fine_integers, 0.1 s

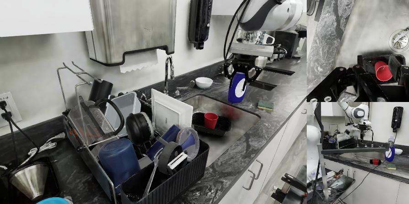R 467 -183 353, 1 6 -100, 93 36 3, 46. Camera 173 512 640, 68 -57 -46, -65 -76 -2
46750,-18254,35341,-17575,-25750,-857,4591

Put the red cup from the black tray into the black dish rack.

49654,-20737,33298,-19190,-24993,-1144,4569
